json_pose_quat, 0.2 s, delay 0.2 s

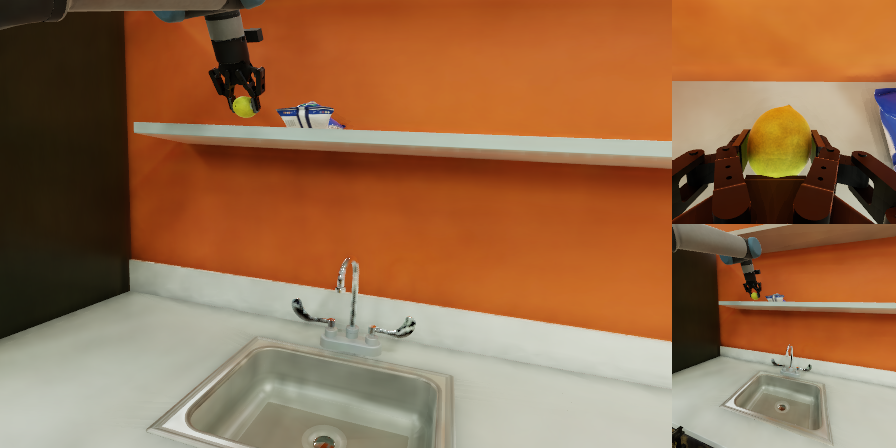R 701 39 681, 50 1 -87, 2 -100 0, 49. Camera -137 -476 552, 94 30 -16, 31 -95 6
{"arm": {"position": [0.701, 0.039, 0.681], "rotation": [0.004, -0.966, -0.010, -0.257], "gripper": 0.049}}

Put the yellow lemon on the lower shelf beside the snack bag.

{"arm": {"position": [0.713, 0.041, 0.651], "rotation": [0.004, -0.966, -0.011, -0.257], "gripper": 0.035}}
